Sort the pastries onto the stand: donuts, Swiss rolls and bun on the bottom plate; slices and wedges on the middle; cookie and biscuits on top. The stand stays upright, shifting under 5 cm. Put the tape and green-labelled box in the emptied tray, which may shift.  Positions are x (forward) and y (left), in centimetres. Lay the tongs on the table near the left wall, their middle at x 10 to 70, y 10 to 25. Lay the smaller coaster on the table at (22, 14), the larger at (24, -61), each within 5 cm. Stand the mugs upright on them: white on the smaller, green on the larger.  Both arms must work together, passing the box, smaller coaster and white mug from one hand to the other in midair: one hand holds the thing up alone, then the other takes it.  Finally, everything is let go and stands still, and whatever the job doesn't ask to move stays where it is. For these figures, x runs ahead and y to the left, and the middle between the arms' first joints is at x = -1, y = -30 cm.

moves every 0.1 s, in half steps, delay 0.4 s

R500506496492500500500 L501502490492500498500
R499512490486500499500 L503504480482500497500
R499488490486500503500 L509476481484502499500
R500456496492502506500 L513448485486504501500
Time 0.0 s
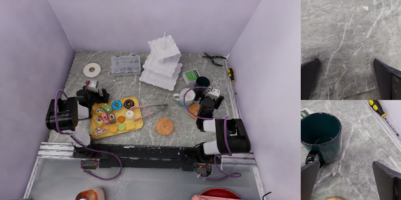C562 R590719376541517590591497459091 L424737389525538589597489478089

R498442504497506514500 L540440492490512503488
R497444512497508522500 L564434500496518504488
R499470510494510526500 L574444504498522504491
R500492502488512529500 L576456496498524506486
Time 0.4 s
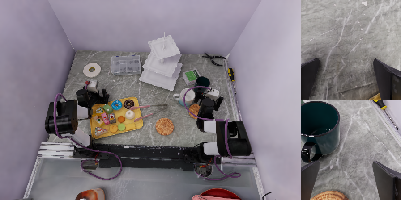C562 R590721373541524588591493459091 L424737386525544586597486478089

R502496500488514531500 L574454496500524506486
R502490502488516533500 L580446495504526508490
R502480504496514526500 L560444506508520508500
R500480500496514526500 L560440505510522507486
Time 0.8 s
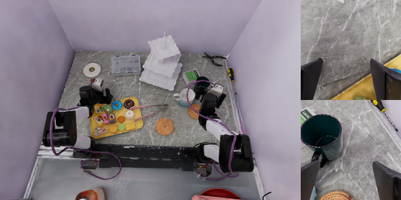C562 R589715374541530586590501456091 L436732382535550579594485468074

R500482496496514526500 L562442502512522507486
R500480496494516528500 L578438495513528509490
R500474500497514522500 L566438502514524507500
R500482494495514522500 L564438500514524505487
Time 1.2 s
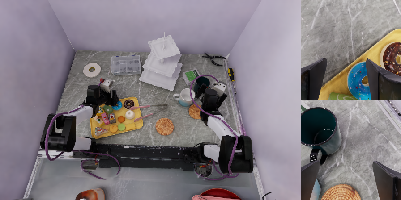C562 R590716373543541580586508450091 L447731378543556571589485457061

R499492486491514523500 L564438498514524505487
R501496482489516525500 L578436489514528505490
R501490490493514520500 L568436496516524503500
R501490486491514523500 L568440496516524503493
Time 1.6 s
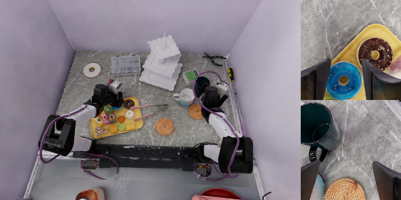C562 R590717372543550575582513444091 L458729374550559563583487446048

R499494480489516523500 L570446494514524503493
R501498476487518525500 L584448489512528505495
R499496482491514521500 L572450496512524501500
R497496484491516521500 L570464494510522503500
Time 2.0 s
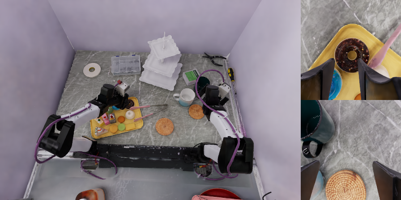C562 R590719368543560568576516438091 L467728368556562555575489435037

R495494486489518523500 L569474488506522508500
R495494486489522525500 L583476481507526510500
R498492492493518520500 L572470490508522506500
R496498492491520521500 L568474490510520503500
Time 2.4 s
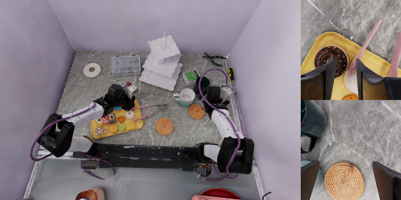C562 R590721364541569560570518431091 L478725364561564547566492426033

R494498494491520521500 L567480484508520506500
R492496500489524523500 L583482477508524508500
R496492502493520518500 L573478482510522503500
R494496498489526523500 L567474486510518499500
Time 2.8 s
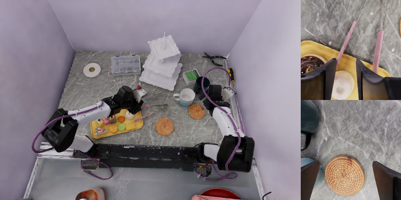C562 R589723361539576552562520424091 L487726358562569537557493418033

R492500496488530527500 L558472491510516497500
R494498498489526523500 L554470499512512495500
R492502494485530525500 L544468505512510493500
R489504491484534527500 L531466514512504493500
